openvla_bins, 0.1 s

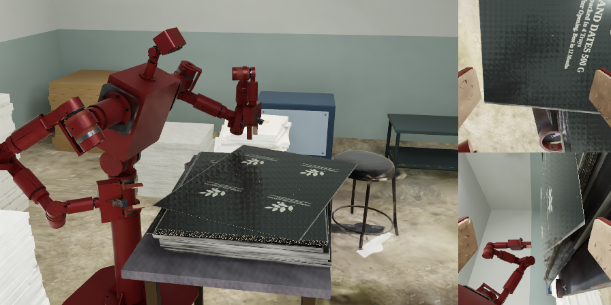R -314 153 1742, 93 -13 36, 0 94 34, 73. L 107 -84 2288, 1 95 32, -35 30 -89, 74. Camera 805, 0 -94 -34

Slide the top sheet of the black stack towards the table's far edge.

done
